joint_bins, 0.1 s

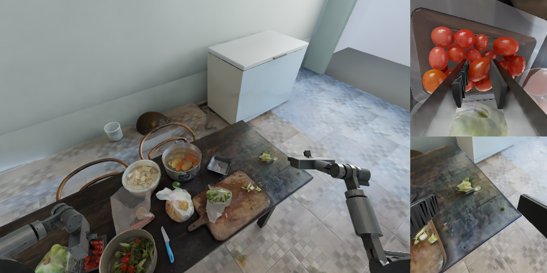R joints 108 -69 -71 -76 12 52 -9, 712 -500 265, 73 1 -68, 1 -100 -1, 96. L joints 87 57 -62 -72 -41 75 34, 328 542 46, -23 -11 -97, -87 -43 26, 24. Torso joints 340. Base. Camera 61 -1 1091, 71 0 -71, 0 -100 0

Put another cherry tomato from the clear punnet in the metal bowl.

128 128 128 128 128 128 128 255 128 126 127 122 127 132 126 60 128 128 128 128
